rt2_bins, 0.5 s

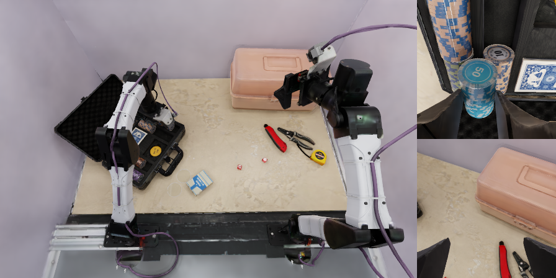R 374 -240 394, 85 39 -37, 42 -91 0, 90. L 469 265 105, -1 -5 -100, -86 50 -1, 39. Camera -83 7 925, 47 0 -88, -1 -100 -1

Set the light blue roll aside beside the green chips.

0 128 128 128 128 128 128 0 128 128 114 133 136 128 255
